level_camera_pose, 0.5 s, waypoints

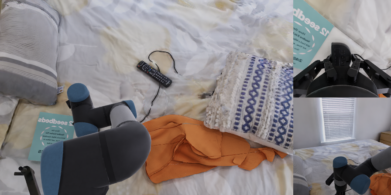R -245 1133 516, 0 100 0, 81 0 59, 62. Camera 1208, 0 86 51, 100 0 0
R439783379500600500581500559062

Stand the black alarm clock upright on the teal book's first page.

R437783374500600500578500562022
